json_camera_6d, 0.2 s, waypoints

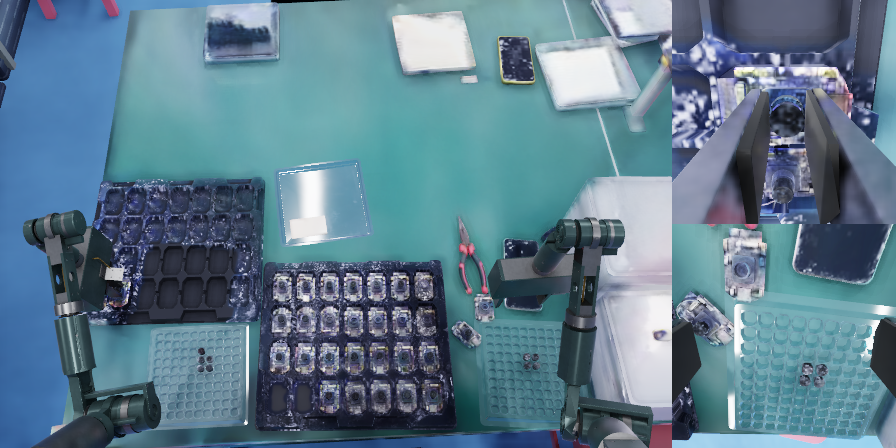R 366 149 1173, 1 48 88, 100 -7 2, 80. L -481 141 1274, 16 45 88, 3 89 -46, 15. Camera 1245, -2 -46 -89
{"right": {"position": [0.366, 0.149, 1.173], "rotation": [-0.074, -0.876, 0.476, 0.997, -0.071, 0.025], "gripper": 0.080}, "left": {"position": [-0.481, 0.141, 1.274], "rotation": [0.986, -0.097, -0.133, 0.026, 0.887, -0.460], "gripper": 0.015}}

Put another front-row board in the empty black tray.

{"right": {"position": [0.366, 0.149, 1.173], "rotation": [-0.075, -0.876, 0.476, 0.997, -0.072, 0.024], "gripper": 0.080}, "left": {"position": [-0.482, 0.143, 1.279], "rotation": [0.988, -0.094, -0.126, 0.026, 0.887, -0.461], "gripper": 0.009}}
